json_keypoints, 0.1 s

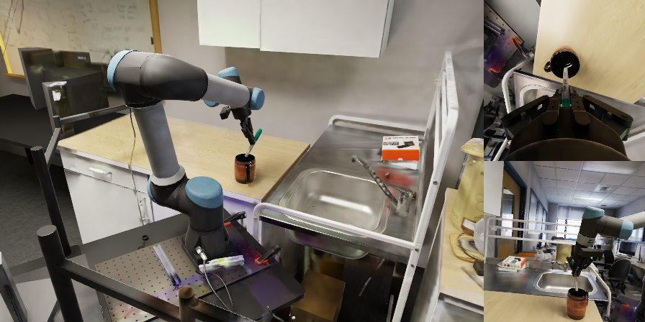R 249 -335 190, -20 -26 -94, 80 -60 0, 14. Camera -890 395 748, 77 -46 -44, -51 -86 0
{"arm": {"points": [273.0, -303.2, 302.9, 236.0, -324.7, 189.6, 262.9, -345.0, 189.6]}}

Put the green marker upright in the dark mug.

{"arm": {"points": [276.2, -299.3, 279.8, 244.6, -324.6, 166.4, 260.5, -336.6, 166.4]}}
